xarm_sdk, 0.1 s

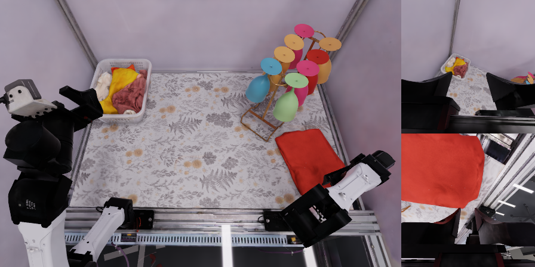R 100 -436 87, 15 -17 -97, -93 -36 -8, 38. L 192 328 488, 98 22 1, 20 -92 33, 91. Camera -163 9 936, 50 2 -86, 1 -100 -2
right.set_servo_cartesian([99.8, -436.3, 86.7, -175.3, -12.0, -69.8])
right.set_gripper_position(355)
left.set_servo_cartesian([192.0, 328.4, 488.2, 88.0, -70.6, 104.5])
left.set_gripper_position(850)

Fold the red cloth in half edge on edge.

right.set_servo_cartesian([90.7, -445.4, 67.2, -178.5, -10.7, -72.7])
right.set_gripper_position(351)
left.set_servo_cartesian([192.0, 328.4, 488.3, 88.0, -70.6, 104.5])
